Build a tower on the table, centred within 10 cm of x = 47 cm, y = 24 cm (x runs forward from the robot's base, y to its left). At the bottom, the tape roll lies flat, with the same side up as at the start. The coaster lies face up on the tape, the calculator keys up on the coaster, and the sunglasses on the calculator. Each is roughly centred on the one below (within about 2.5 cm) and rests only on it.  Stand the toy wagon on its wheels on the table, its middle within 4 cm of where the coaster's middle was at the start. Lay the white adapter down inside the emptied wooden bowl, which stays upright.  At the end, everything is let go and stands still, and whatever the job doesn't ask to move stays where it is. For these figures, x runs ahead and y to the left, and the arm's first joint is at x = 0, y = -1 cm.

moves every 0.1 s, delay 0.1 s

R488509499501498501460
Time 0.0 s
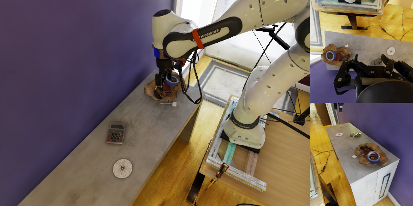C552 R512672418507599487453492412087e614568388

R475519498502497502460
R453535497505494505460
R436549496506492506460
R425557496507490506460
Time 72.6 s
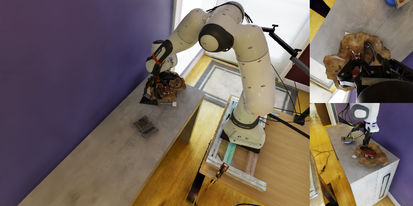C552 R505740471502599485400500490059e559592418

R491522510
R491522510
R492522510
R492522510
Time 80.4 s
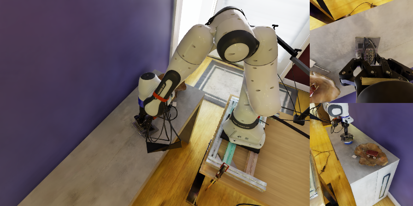C552 R484738403493599487419486443049e561585396

R497516496
R496513497
R496510498
R495507498
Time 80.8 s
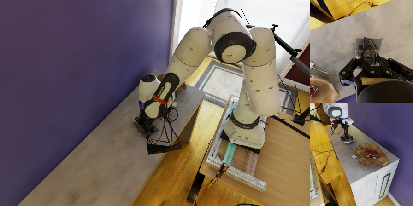C552 R485741402493599487419487443049e559587396

R494506498
R494506498
R495506498
R496505499
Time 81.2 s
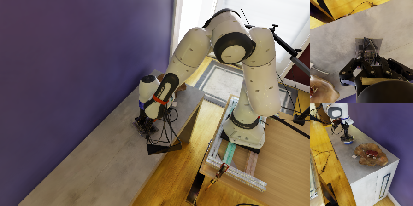C552 R484741402493599487419487442049e558587396

R497504500
R498502501
hold
hold
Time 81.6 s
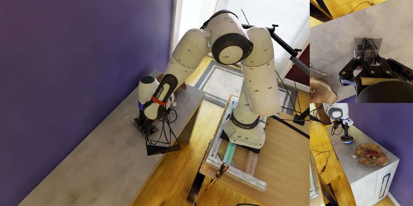C552 R483742402493599487419486442049e557588397

hold
R501499499500500500528
R501499500500500500528
R501499500500500500528
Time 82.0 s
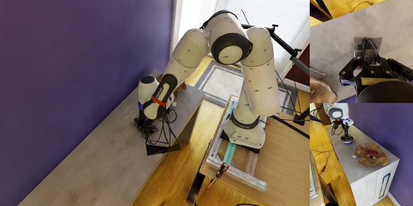C552 R483742402493599486419486442052e557588397

R501499500500500500521
R501499500500500500513
hold
hold
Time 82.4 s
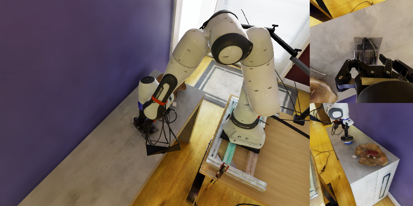C552 R483742402493599486419486442077e557588397

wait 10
R501484500
R501468500
R504445504
R509428507
